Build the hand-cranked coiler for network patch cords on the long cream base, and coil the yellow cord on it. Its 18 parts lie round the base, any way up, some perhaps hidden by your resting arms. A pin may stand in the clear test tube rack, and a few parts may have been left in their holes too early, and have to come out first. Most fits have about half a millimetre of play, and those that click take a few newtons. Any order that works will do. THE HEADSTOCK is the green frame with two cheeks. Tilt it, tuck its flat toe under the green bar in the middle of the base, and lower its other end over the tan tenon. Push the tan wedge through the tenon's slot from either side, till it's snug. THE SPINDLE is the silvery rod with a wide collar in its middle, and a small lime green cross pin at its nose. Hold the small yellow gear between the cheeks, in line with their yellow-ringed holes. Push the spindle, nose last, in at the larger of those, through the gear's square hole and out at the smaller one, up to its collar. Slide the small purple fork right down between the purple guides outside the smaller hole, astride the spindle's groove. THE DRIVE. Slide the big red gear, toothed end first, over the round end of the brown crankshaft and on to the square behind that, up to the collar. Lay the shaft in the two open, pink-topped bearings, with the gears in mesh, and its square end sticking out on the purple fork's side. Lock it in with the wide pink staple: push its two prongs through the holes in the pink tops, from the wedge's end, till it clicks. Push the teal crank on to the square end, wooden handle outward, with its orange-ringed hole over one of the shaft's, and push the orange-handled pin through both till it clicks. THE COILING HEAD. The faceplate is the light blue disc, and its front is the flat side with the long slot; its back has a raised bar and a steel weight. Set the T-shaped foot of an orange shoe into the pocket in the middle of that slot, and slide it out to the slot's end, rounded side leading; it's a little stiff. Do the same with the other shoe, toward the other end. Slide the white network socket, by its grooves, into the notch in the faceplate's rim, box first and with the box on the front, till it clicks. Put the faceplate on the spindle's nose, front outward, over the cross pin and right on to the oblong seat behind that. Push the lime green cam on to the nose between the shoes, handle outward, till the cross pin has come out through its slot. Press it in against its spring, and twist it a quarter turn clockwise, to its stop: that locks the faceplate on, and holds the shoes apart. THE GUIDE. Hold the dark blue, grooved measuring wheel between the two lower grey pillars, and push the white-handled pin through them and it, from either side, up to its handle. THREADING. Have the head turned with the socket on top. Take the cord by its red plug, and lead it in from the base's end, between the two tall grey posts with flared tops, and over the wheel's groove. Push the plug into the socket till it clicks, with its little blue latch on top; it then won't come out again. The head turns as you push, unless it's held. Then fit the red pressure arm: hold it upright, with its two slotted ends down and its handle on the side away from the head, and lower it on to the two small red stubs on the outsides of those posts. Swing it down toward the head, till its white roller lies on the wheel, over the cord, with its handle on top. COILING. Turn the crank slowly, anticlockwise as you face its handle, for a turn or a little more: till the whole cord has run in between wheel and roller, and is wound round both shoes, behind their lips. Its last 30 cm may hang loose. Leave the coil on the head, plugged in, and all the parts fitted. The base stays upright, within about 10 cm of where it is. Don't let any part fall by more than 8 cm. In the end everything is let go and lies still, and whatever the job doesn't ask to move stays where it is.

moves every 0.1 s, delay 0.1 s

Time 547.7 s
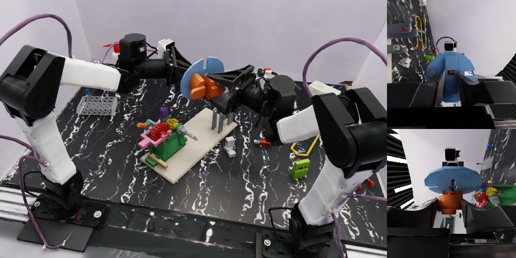C544 R507611415421487560490599508062 L503614426598508518509401493032

R497509509
R497510507497500499490
R498511505497500499490
R498511504497500499490
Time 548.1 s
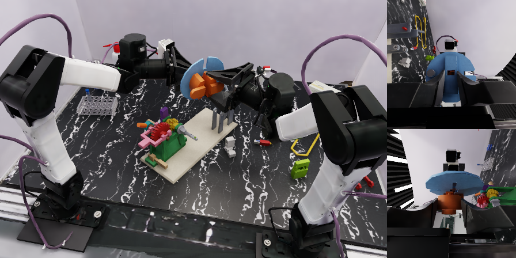C544 R507611416421487560490599508062 L503614426598508518509401493032

R498510503
R499508503
R499507502
R499505501
